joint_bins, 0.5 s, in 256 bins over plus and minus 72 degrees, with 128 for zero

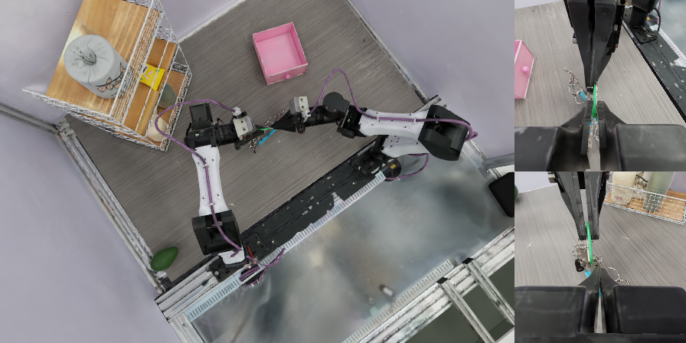R joints 31 73 26 40 -31 -3, 272 -40 162, 46 88 -12, 88 -47 -1, 3. L joints -24 107 86 -54 75 73, 281 10 194, -34 -91 -24, -94 34 2, 4. Camera 90 154 1181, 9 -6 -99, -58 -81 0

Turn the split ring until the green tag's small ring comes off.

128 127 128 128 129 128 0 128 128 128 128 128 128 0
